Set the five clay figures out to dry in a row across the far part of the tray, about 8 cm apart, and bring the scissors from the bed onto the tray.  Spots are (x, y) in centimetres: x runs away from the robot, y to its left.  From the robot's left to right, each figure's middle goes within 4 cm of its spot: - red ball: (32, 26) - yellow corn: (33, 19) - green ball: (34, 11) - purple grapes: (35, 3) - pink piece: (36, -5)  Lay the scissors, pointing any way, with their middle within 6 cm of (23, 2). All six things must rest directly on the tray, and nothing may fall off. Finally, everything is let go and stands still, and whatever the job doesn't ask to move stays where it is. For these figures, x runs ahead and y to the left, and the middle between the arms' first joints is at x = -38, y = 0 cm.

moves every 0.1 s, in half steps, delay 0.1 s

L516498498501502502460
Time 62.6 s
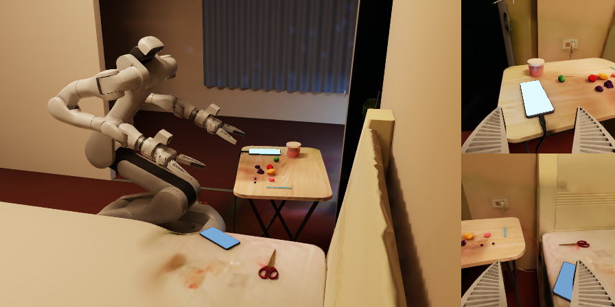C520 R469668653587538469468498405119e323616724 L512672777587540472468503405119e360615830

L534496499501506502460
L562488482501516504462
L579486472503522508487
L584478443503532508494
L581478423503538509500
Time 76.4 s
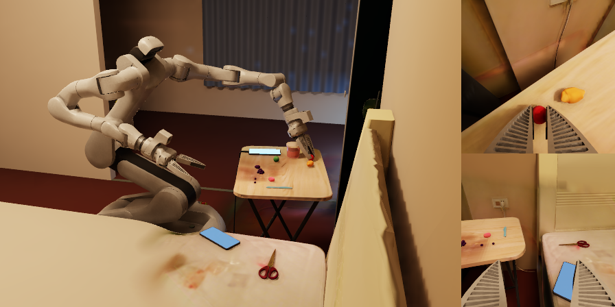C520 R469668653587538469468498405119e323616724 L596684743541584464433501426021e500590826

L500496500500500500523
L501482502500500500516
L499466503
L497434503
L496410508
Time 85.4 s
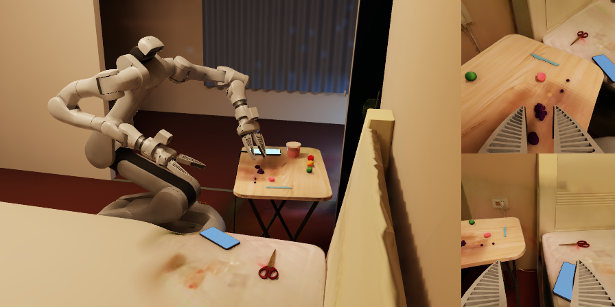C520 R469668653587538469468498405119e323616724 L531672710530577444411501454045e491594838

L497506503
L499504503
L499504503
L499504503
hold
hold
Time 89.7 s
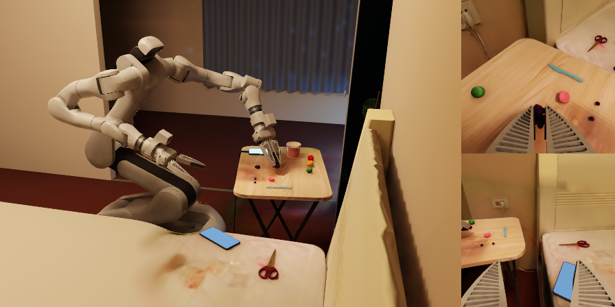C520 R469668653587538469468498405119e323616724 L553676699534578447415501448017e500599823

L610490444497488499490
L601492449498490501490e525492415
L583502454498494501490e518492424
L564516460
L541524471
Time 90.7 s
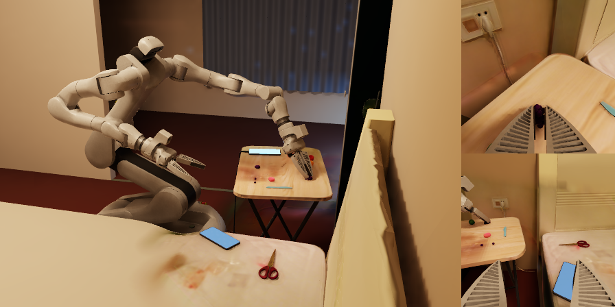C520 R469668653587538469468498405119e323616724 L584685687539578450420501440017e507598797

L498500494
L498498494
L498498494
L498498494
L497500497
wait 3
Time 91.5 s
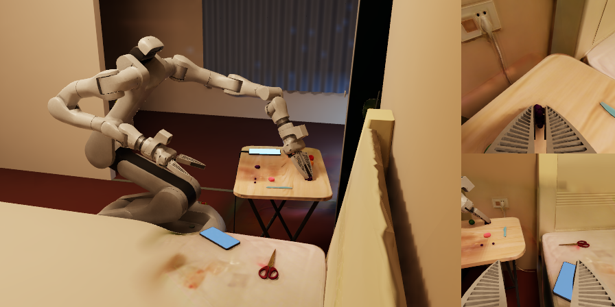C520 R469668653587538469468498405119e323616724 L584685686539577450420501440017e507598797

hold
L500498500500500500528
L500498500500500500528
L499486503500500500519
L496472506
L481450511
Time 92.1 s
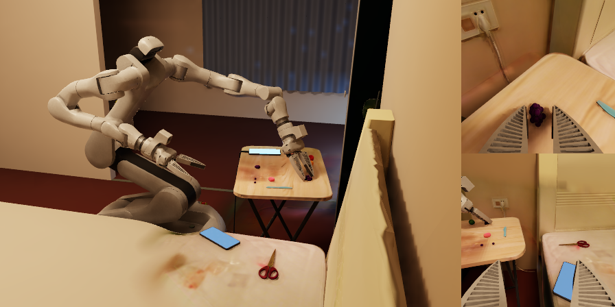C520 R469668653587538469468498405119e323616724 L582684686537578449419500441042e506598799

L465436515499500498500
L426456513501506497500
L399476514501508497500
L385494511502510499500
L386502508502510499500
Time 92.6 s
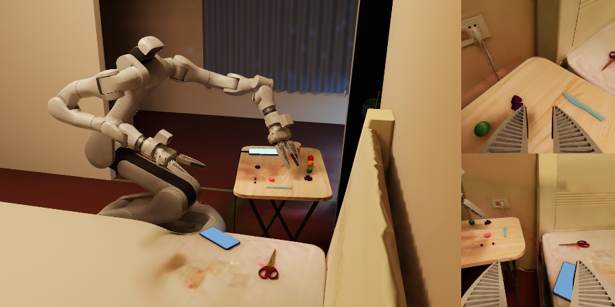C520 R469668653587538469468498405119e323616724 L564673687536577447417500445042e505599809

L400504506502508499500
L415502505502506499500
L444500503
L467498503
L489496504
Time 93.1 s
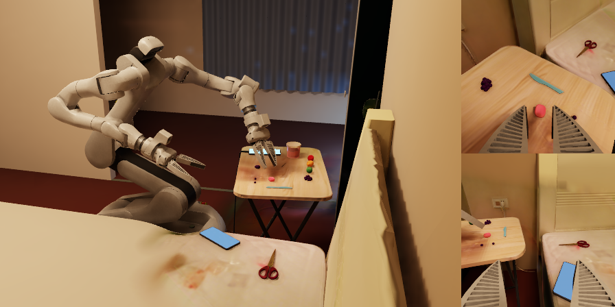C520 R469668653587538469468498405119e323616724 L541674688532577445413500450042e502604815

L503496501
L507496502
L507496502
L507496502
L507496502
L504496501
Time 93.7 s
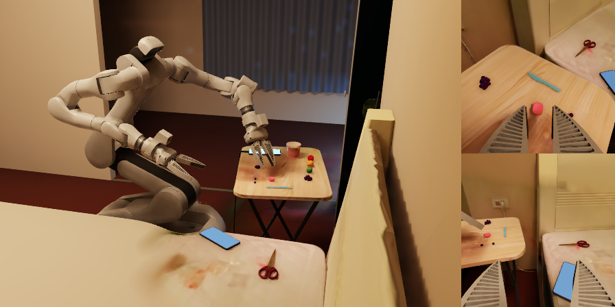C520 R469668653587538469468498405119e323616724 L540673688532577445414500450042e501605816

L504498501
hold
hold
L506510494499502498500
L512520485
L505534479501506502500
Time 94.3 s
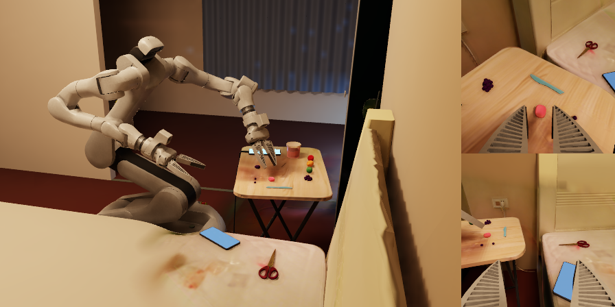C520 R469668653587538469468498405119e323616724 L542674687534577445414502450042e501605815

L507540476501508502500
L505536483501508502500
L502532487501508502500
L501526491
L499520496
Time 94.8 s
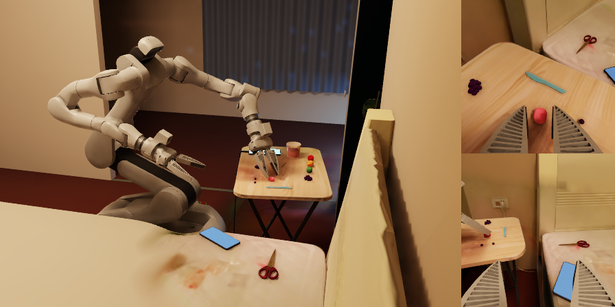C520 R469668653587538469468498405119e323616724 L544682683530577444411501455042e502607812

L497516499
L496516499
L496510499
L496506499
L496506499
